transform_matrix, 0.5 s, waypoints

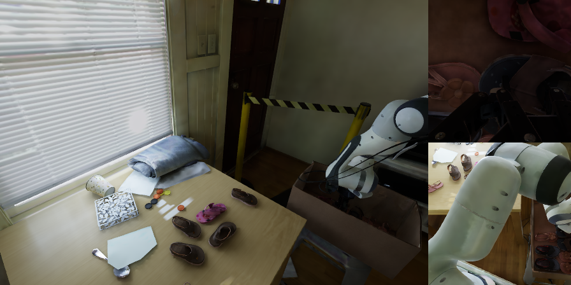R 468 -245 -83, -2 2 -100, 50 -86 -3, 35. Camera 176 702 754, 73 -45 -52, -51 -86 3
matrix: 0.864 0.504 -0.017 0.468 0.504 -0.863 0.021 -0.245 -0.004 -0.027 -1.000 -0.083; gripper: 0.035

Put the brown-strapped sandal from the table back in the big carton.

matrix: 0.855 0.518 -0.001 0.472 0.518 -0.855 0.008 -0.251 0.003 -0.007 -1.000 -0.096; gripper: 0.063
